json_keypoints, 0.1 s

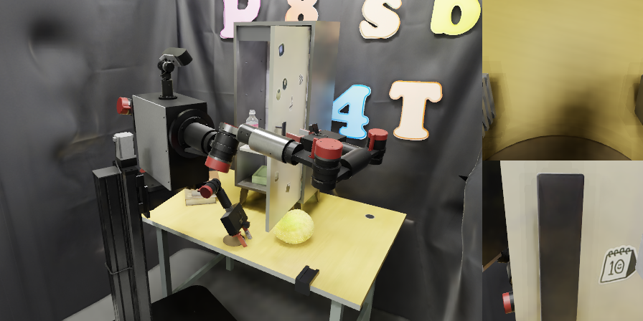R 325 -342 556, -15 99 7, 99 15 0, 69. L 282 -113 16, 28 -42 -86, -83 -56 0, 60. Camera -550 -1216 902, 55 76 -34, 81 -59 0
{"right": {"points": [343.5, -459.9, 547.9, 281.2, -348.4, 556.3, 369.1, -334.7, 555.9]}, "left": {"points": [248.0, -62.2, 118.9, 248.5, -135.2, 15.6, 315.0, -90.4, 15.4]}}

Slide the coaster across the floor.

{"right": {"points": [343.5, -460.0, 547.7, 280.7, -348.6, 556.0, 369.7, -334.8, 555.7]}, "left": {"points": [242.9, -54.7, 118.3, 243.6, -127.3, 14.8, 309.9, -82.5, 14.7]}}
